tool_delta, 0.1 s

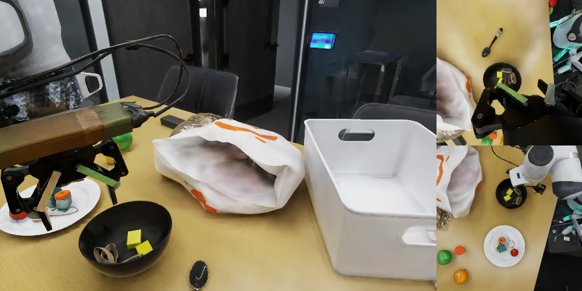R -213 280 330, 4 100 0, -83 3 -56, 85. Camera 447, -1 45 89, 100 3 0

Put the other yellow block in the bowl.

R499507496496498498500
